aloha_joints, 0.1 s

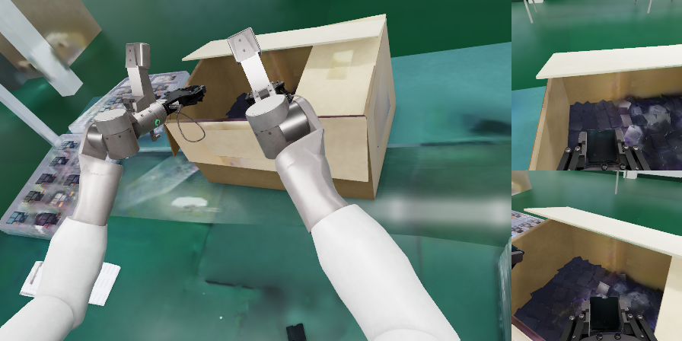R joints 59 -2 -41 -59 36 39 -12, 714 72 317, 83 41 -37, 44 -90 0, 35. L joints -49 24 21 -73 -35 47 3, 738 262 322, 92 -15 -37, -16 -99 0, 35. Camera 147 -209 759, 56 40 -73, 24 -92 -32
[-0.862, 0.416, 0.367, -1.273, -0.604, 0.817, 0.056, 0.50, 1.030, -0.028, -0.707, -1.027, 0.621, 0.675, -0.211, 0.50]

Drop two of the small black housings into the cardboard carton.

[-0.886, 0.405, 0.380, -1.233, -0.597, 0.794, 0.042, 0.34, 1.062, -0.038, -0.711, -0.978, 0.621, 0.667, -0.190, 0.34]
